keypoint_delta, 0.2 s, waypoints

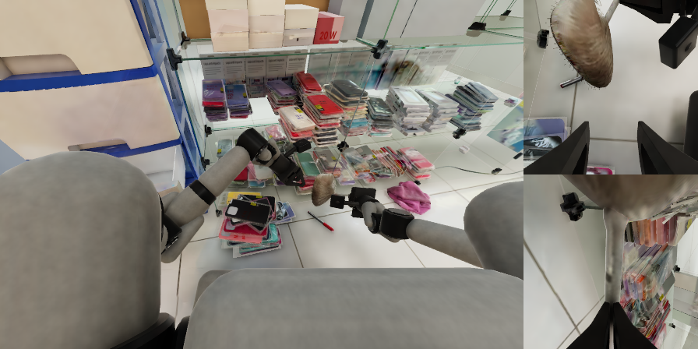R 337 559 421, 2 62 79, 7 -78 62, 2. L 127 464 414, 70 71 -3, 27 -30 -92, 33. Base. Camera 727, 0 72 69, 100 0 0

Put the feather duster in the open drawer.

R463484499487479518481484510 L501498501500500494498503502 B500500500
